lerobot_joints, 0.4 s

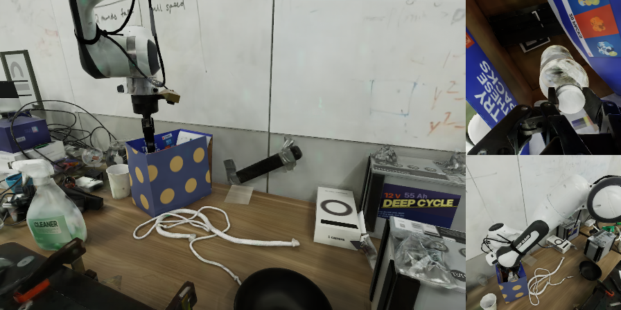R joints 5 38 25 -101 -22 135 -94, 581 307 218, -1 0 -100, -71 -70 0, 30. Camera 22 -267 468, 84 42 -35, 44 -90 -2
{"j1.pos": 5.2, "j2.pos": 38.4, "j3.pos": 24.9, "j4.pos": -101.2, "j5.pos": -21.8, "j6.pos": 135.4, "j7.pos": -94.1, "grip.pos": 36}

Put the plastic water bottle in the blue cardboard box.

{"j1.pos": 6.3, "j2.pos": 40.8, "j3.pos": 23.9, "j4.pos": -100.1, "j5.pos": -22.9, "j6.pos": 136.8, "j7.pos": -93.1, "grip.pos": 0}
